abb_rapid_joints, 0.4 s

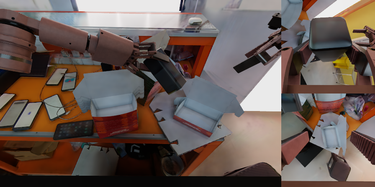R joints 10 40 63 -106 107 122 36, 374 -275 368, 34 33 -88, 70 -71 0, 80. L joints -16 64 -9 -111 -66 37 -111, 405 -54 343, 23 -87 -44, -32 -49 81, 56. Torso joints 81. Base. Head 0 46. Camera 58 0 576, 69 1 -72, 0 -100 0
T_ROB_R: MoveAbsJ [10.0,40.4,63.1,-105.5,106.8,121.9,36.4], vmax, fine, tool0;
T_ROB_R: g_MoveTo 79.8;
T_ROB_L: MoveAbsJ [-15.5,64.0,-9.3,-110.9,-65.7,36.8,-111.4], vmax, fine, tool0;
T_ROB_L: g_MoveTo 55.8;
Set_torso [81.3];
Set_base [0.0,0.0,0.0];
Set_head [0.0,45.8];

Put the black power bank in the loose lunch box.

T_ROB_R: g_MoveTo 81.4;
T_ROB_L: MoveAbsJ [-14.1,67.4,-8.4,-106.7,-64.2,34.0,-110.9], vmax, fine, tool0;
T_ROB_L: g_MoveTo 15.8;
Set_head [0.0,45.6];
